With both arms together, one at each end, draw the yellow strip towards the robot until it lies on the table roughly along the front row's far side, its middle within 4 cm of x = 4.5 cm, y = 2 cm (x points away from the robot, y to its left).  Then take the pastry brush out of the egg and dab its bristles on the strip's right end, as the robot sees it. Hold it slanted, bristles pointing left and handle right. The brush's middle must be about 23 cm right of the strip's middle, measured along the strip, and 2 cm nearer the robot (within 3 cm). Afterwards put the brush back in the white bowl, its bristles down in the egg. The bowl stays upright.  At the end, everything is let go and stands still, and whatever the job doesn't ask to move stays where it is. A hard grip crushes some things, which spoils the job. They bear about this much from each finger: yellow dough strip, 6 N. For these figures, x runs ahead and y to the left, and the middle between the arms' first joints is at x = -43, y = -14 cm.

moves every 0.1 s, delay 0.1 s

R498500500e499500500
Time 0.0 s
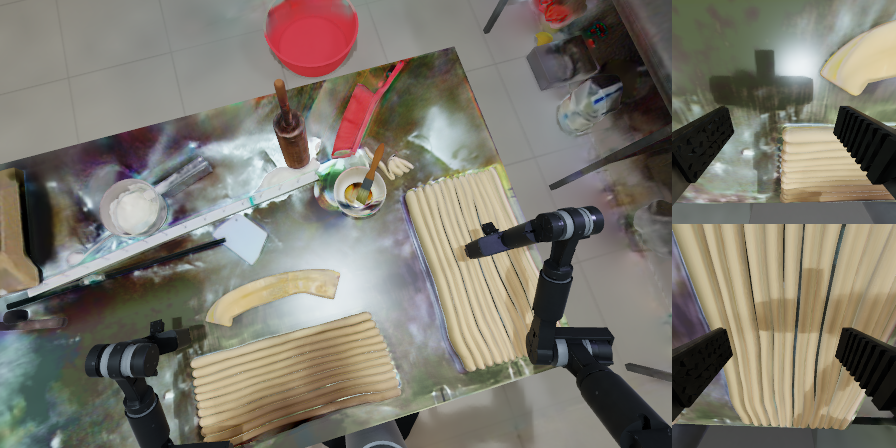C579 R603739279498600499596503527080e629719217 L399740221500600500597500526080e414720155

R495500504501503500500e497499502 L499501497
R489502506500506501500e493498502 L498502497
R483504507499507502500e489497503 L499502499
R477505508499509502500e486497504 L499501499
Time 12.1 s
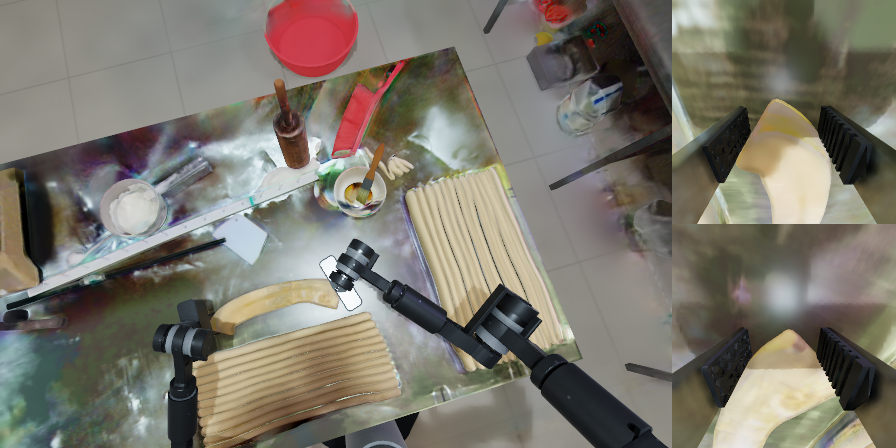C579 R507763256500600500553500415050e585699223 L415763228500600501469499595054e421725149

R503500492500501500500 L503500493
R503501492 L502500493
R502501494e506500504 L502501495
R501500497500500500520e504498505 L501500498500501500516
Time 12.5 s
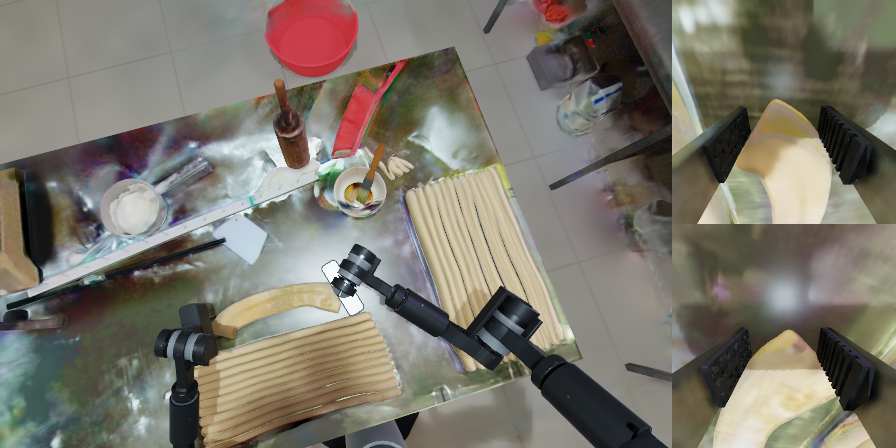C579 R508763252500600500552500415050e587701222 L416763226500600501469499595054e421726147

R502500501500500500520 L501500499500501500516
R500500501500500500506
hold
hold
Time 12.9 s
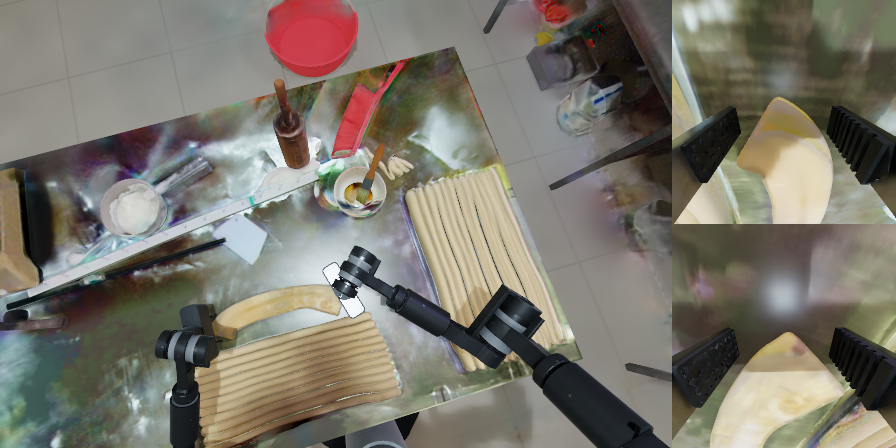C579 R508764251500600499552499415070e588701223 L417763225500600501470499595070e421726147

hold
R500496500 L499496500
R501491500 L499491500
R501488500 L499488501
R501487501 L499487501
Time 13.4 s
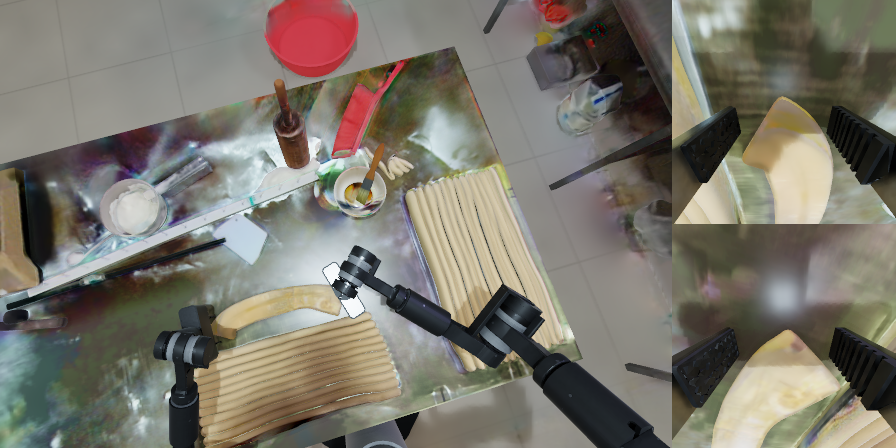C579 R509761251500600499552499415070e588700223 L416761225500600501470499596070e421726147

R501487502 L498486501
R501487501 L498486501
R500492501 L499492501
R500492501 L500492501
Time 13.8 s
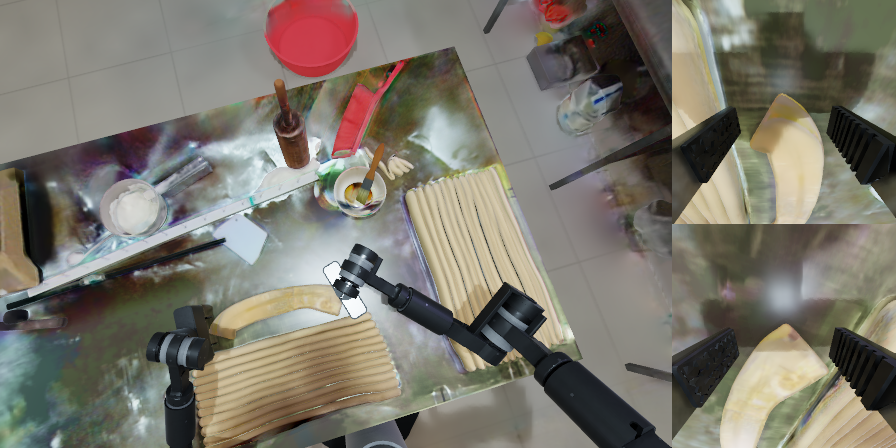C579 R509756252500600500552500415070e589699225 L416756225500600501471499596070e421725149

R501488501e503493508 L499488500
R501492502e503494507 L499492501
R501498502 L500498501
hold
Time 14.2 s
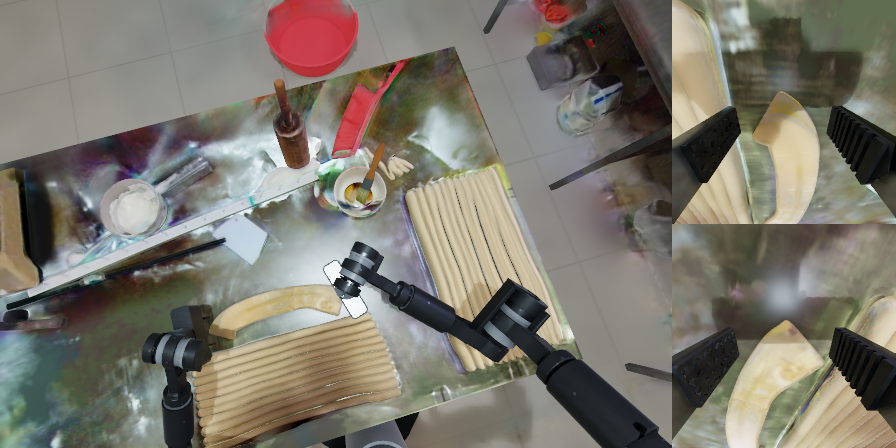C579 R509753252500600499552499415070e589698226 L415753225500600501471499596070e421724151

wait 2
R500499502e500500500
R498497508500498501500e499499501
R496495516501497503500e499498501
R494492524503496504500e498497502
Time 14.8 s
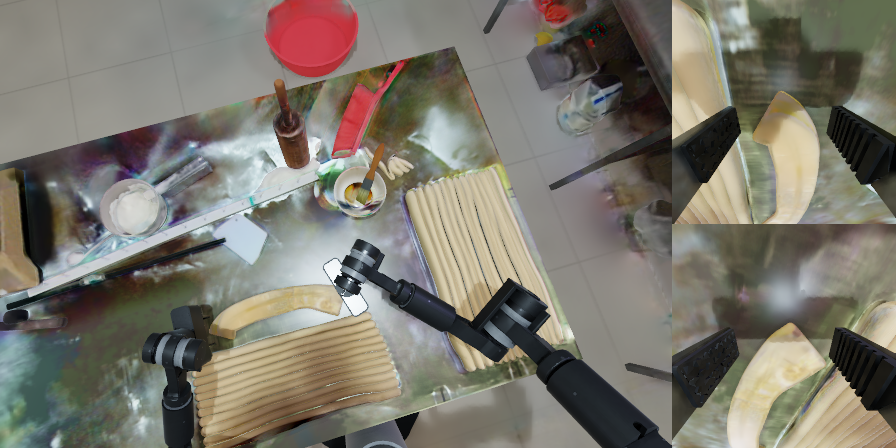C579 R509752254499600500554500416070e589697227 L415753225500600501471499596070e421724151

R494489531504495505500e497496502
R494487537504494505500e496495503
R496485542505493505500e495494504
R498483547506492505500e495494504
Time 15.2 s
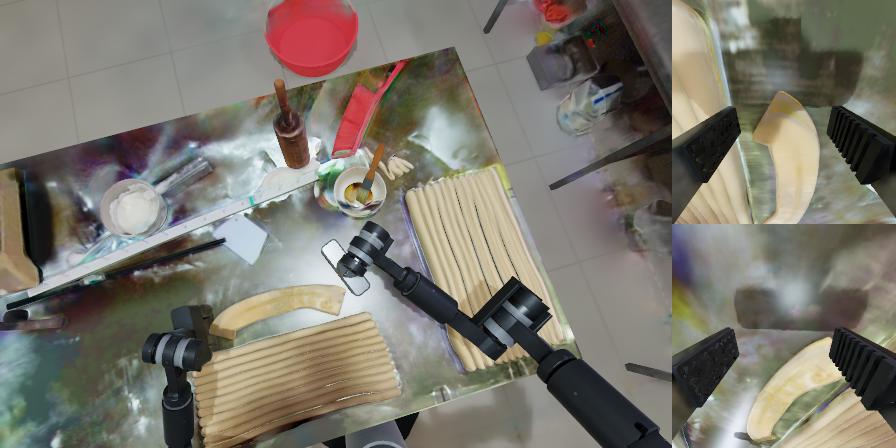C579 R506748269491599506562510422070e587695228 L415753225500600501471499596070e421724151

R501483550507491505500e495493504
R504483552507491504500e495493504
R508483553508491503500e494491505
R510482553509491503500e495492505
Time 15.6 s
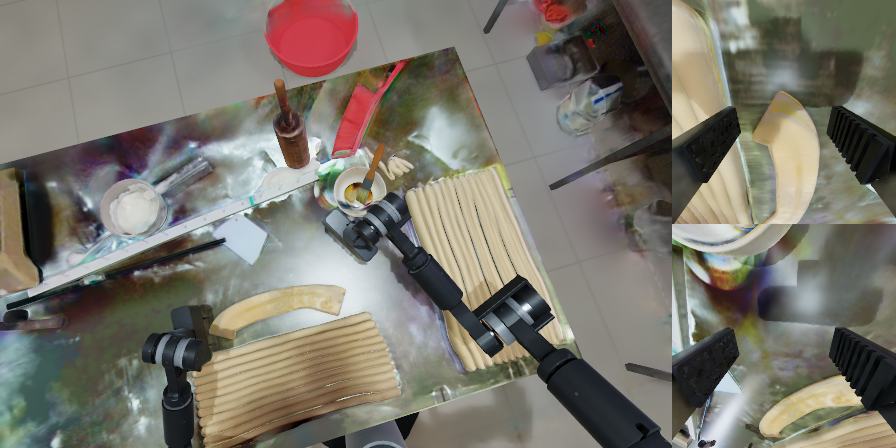C579 R507741291484597515572523434070e585692229 L415753225500600501471499596070e421724151

R515484552508490502500e495491505
R519486551508490500500e495491506
R521487548508491500500e496491506
R523489544508491499500e497492505
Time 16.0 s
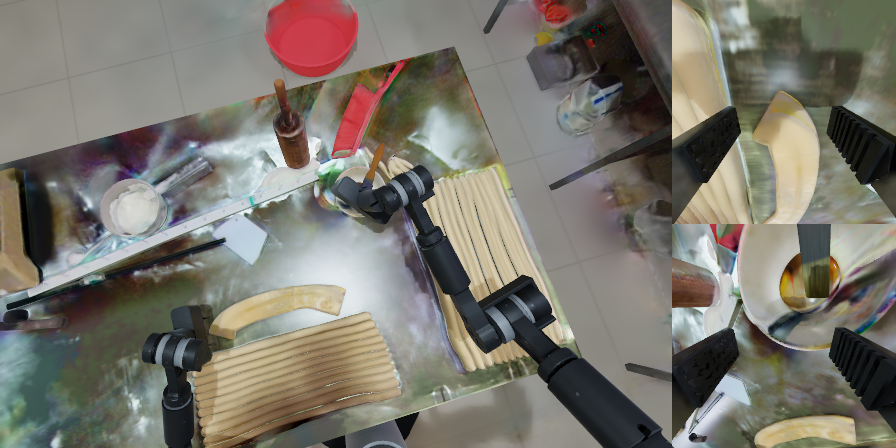C579 R514734314479594525581531451070e583689232 L415753225500600501471499596070e421724151

R524492540508491498500e497492505
R524494536507491497500e497492505
R524496531506492497500e497491505
R522497527505493497500e497492505
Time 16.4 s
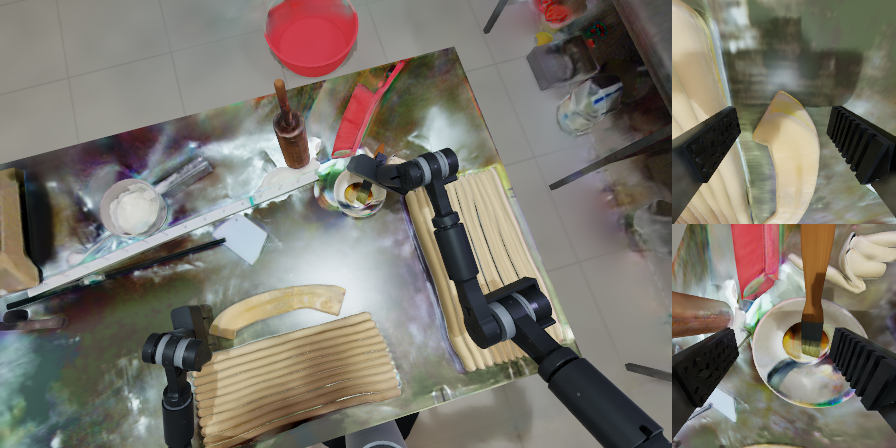C579 R526731333478591534590533470070e582685234 L415753225500600501471499596070e421724151

R520499522504493497500e498492505
R516499518503494497500e498493504
R513500514502496497500e498494503
R509500509502497498500e499497502
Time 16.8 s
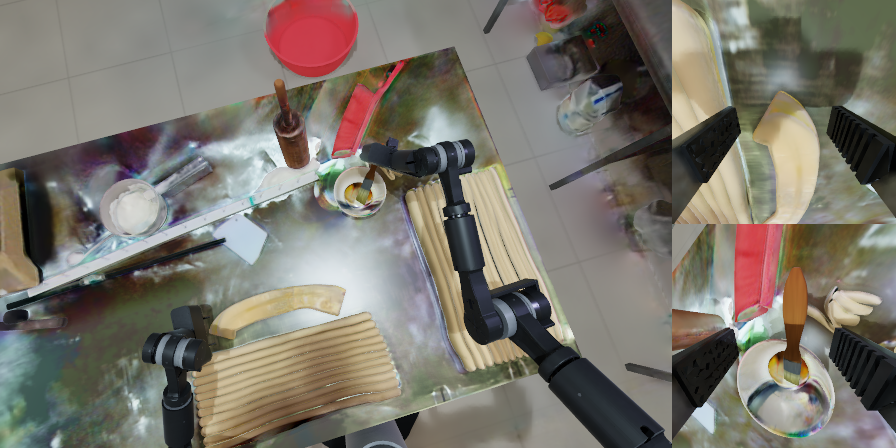C579 R533731341479591537593529480070e581683235 L415753225500600501471499596070e421724151

R505500505e500500500
R502500501e500500500
R500500500
hold
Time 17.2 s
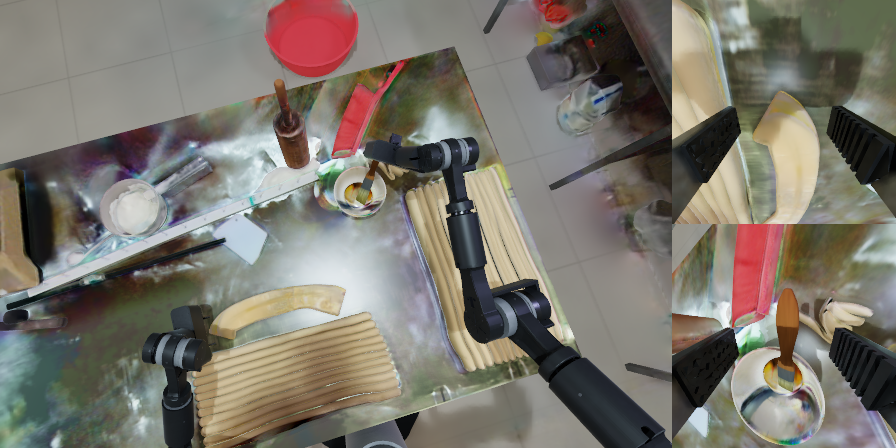C579 R535731343480590538594529482070e581682236 L415753225500600501471499596070e421724151

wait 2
R500503502500499500485
R500507503500499500485
R500507503500500500495
R499506502
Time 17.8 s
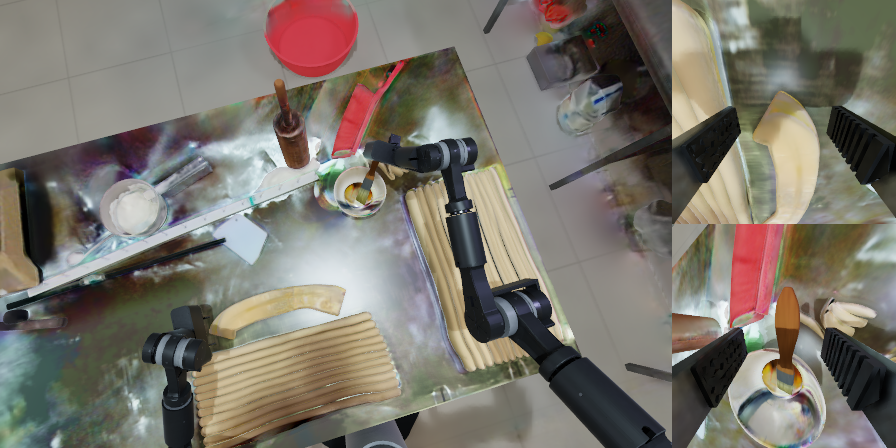C579 R535733343480590538594529483057e582682237 L415753225500600501471499596070e421724151

R499505502
R500505502e508499505
R500505502e509499505
R502505503
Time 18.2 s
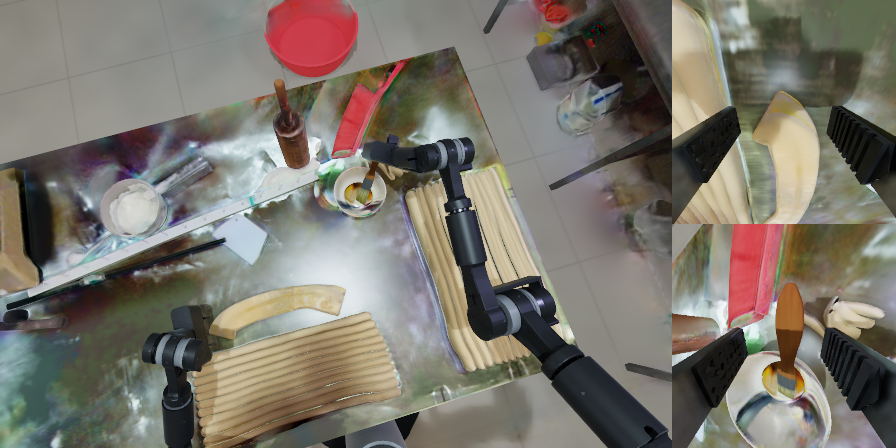C579 R534735344479590538594529483057e583681238 L415753225500600501471499596070e421724151

R500503502
R500503502
R500503502
R499502501
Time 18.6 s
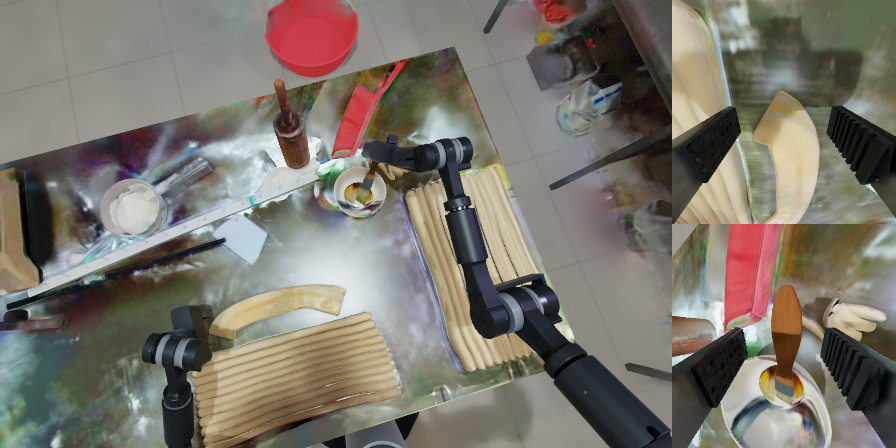C579 R534736345480590538594529483057e584680238 L415753225500600501471499596070e421724151

R500502501
R500502501
R500502501
R499502501e506499504
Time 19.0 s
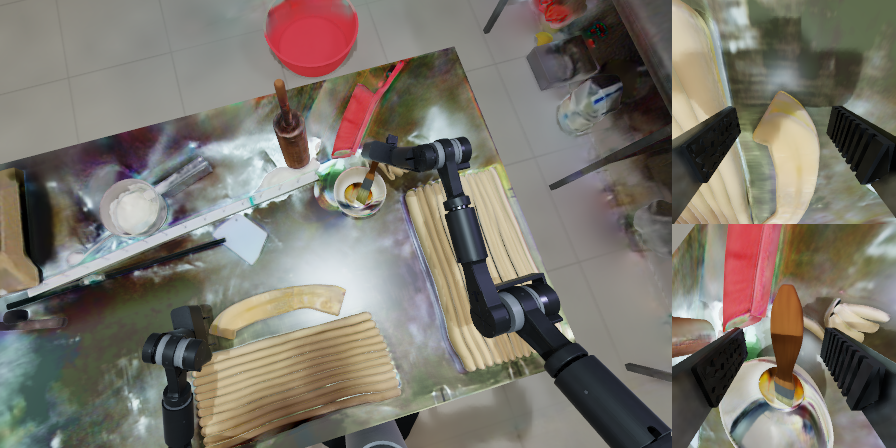C579 R534737345479590538594529483057e584680239 L415753225500600501471499596070e421724151

R499502501e507499504
R502502502
R501502501
R500502501
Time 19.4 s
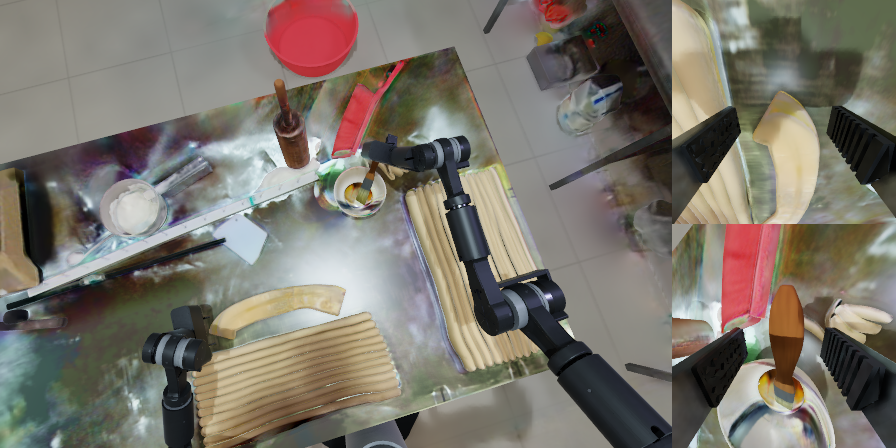C579 R534738346480590538594528483057e585679240 L415753225500600501471499596070e421724151

R500502501
R499502501
R499502501
hold
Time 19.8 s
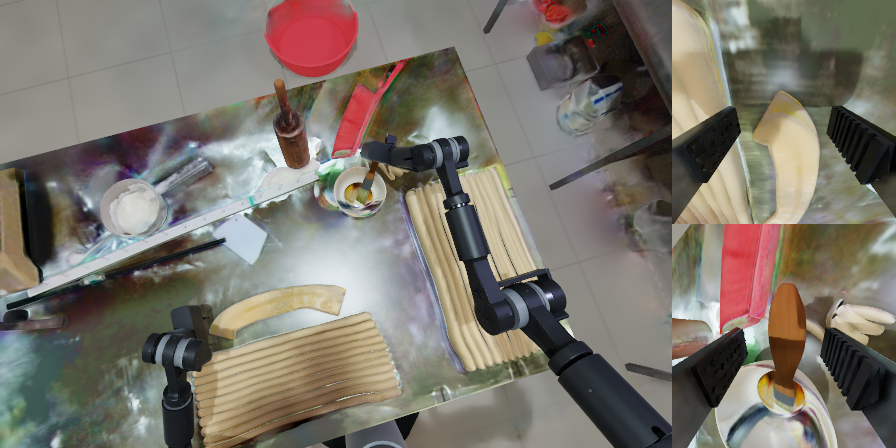C579 R534739346480590538594528483057e586679240 L415753225500600501471499596070e421724151

hold
hold
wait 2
R500501500500501500492
R500501500500501500492
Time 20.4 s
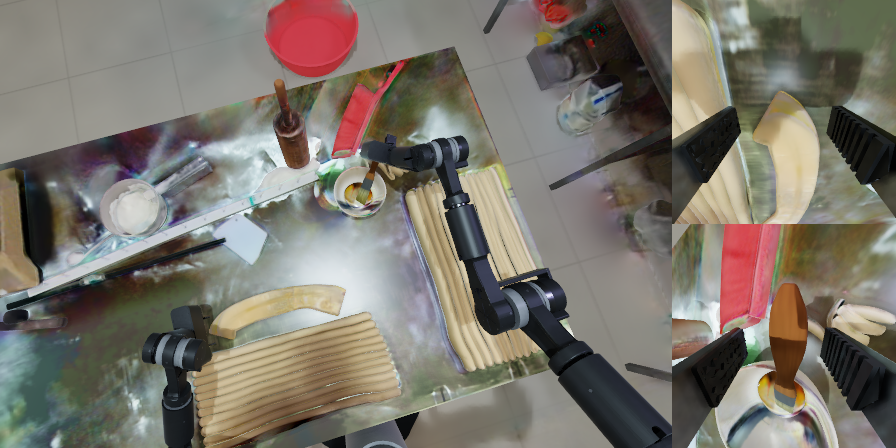C579 R534739346480590538594529483054e585679240 L415753225500600501471499596070e421724151

R500500499500500500484
R500500500500500500484
R500501500500500500484
R500500500500500500484
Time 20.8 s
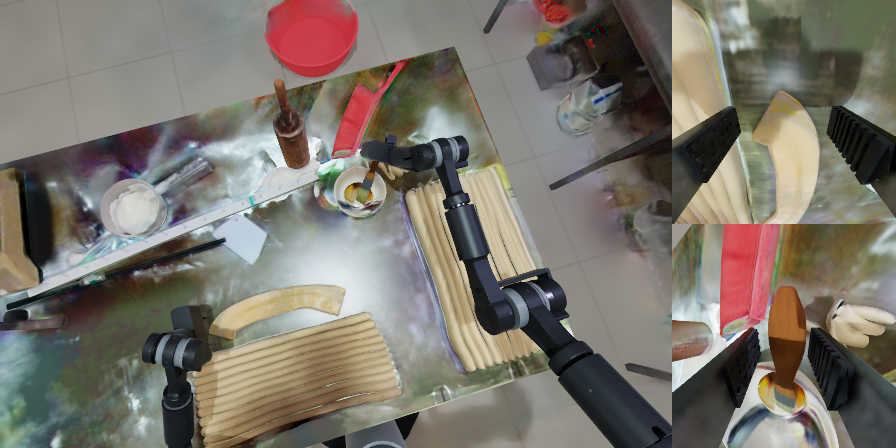C579 R534739346480590538594529482033e585679240 L415753225500600501471499596070e421724151

R500500500500500500484
R500500500500500500485
R500500500500500500487
R500500500500500500492
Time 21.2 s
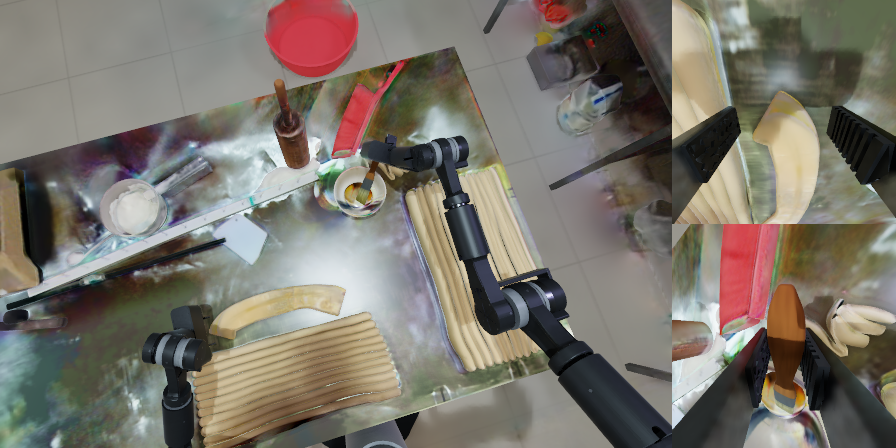C579 R534739346480590538594529482021e585679240 L415753225500600501471499596070e421724151

R500500500500500500492
R500497500500500500492
R500495500
R500492500
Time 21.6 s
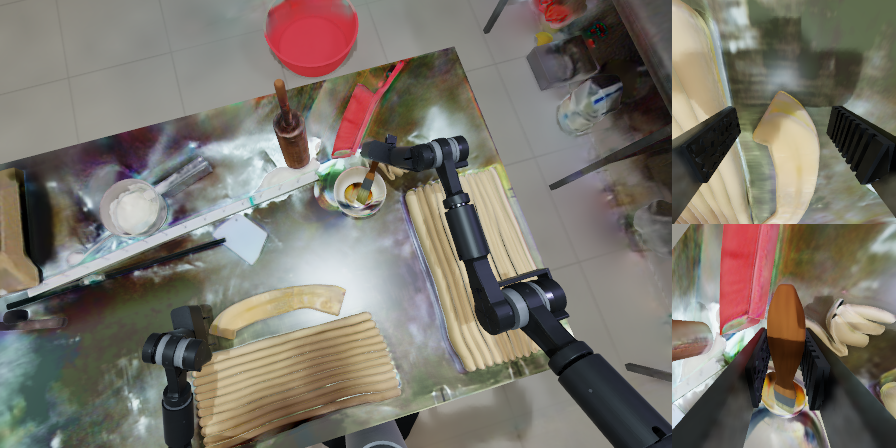C579 R534739346480590538594529482022e585678240 L415753225500600501471499596070e421724151

R500489500
R500487501
R500486501
R500485500
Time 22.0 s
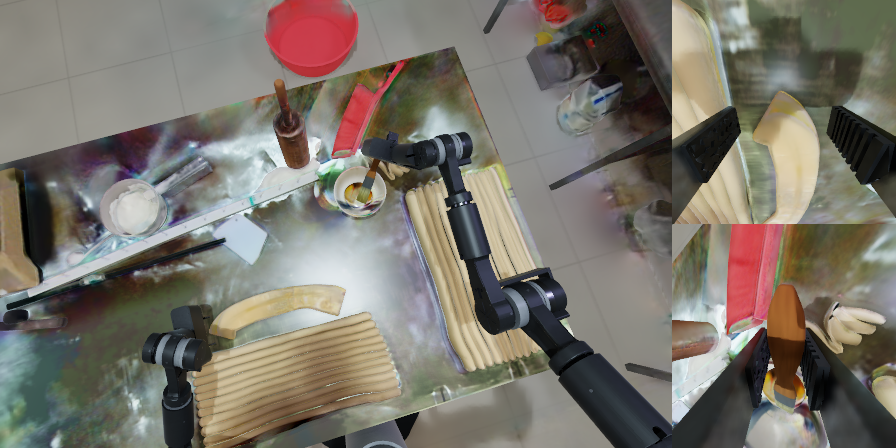C579 R534735346480590538594528482022e585678241 L415753225500600501471499596070e421724151

R499487500
R499488501
R500486501
R500485501
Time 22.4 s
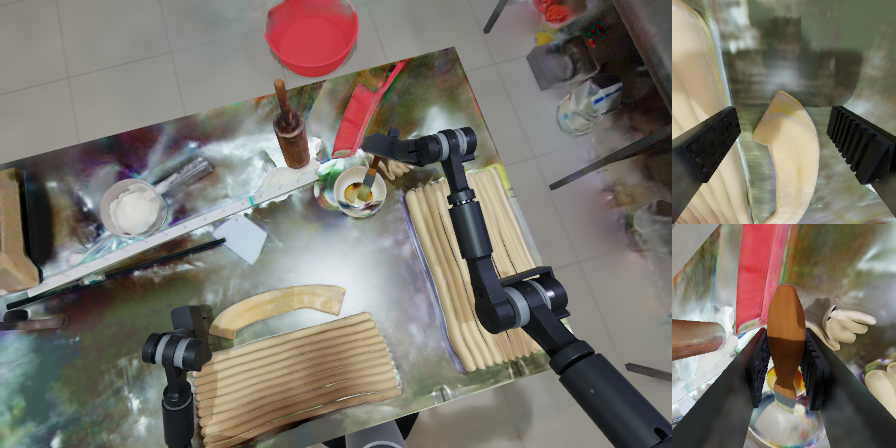C579 R534729346480590538594528482022e585677241 L415753225500600501471499596070e421724151

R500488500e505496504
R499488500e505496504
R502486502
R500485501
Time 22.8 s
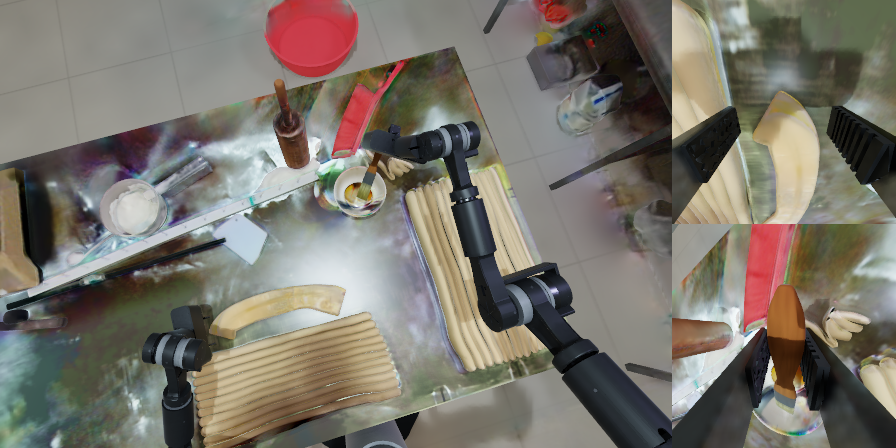C579 R534724346480590538594529483019e586675242 L415753225500600501471499596070e421724151

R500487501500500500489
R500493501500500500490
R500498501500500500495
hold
